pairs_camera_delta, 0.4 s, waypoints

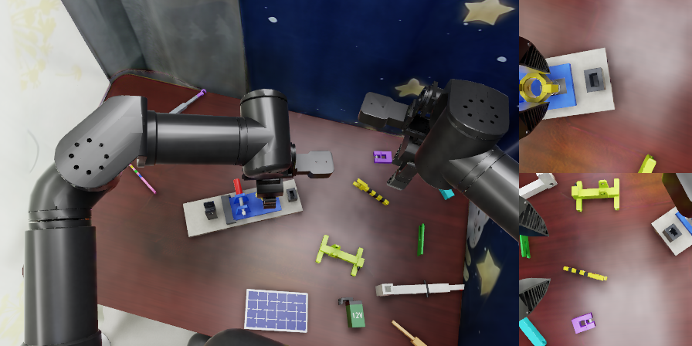R 280 0 828, -6 44 89, 36 -82 43, 45. L 20 51 949, 1 36 93, 6 93 -36, 31. Camera 969, 0 -36 -93

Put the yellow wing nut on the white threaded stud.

R: position x=+0 y=+0 z=+0 rotation rx=+0.1 ry=+0.0 rz=-0.1 grip=+1 | L: position x=+2 y=+3 z=+7 rotation rx=-0.1 ry=+0.1 rz=+0.1 grip=-31
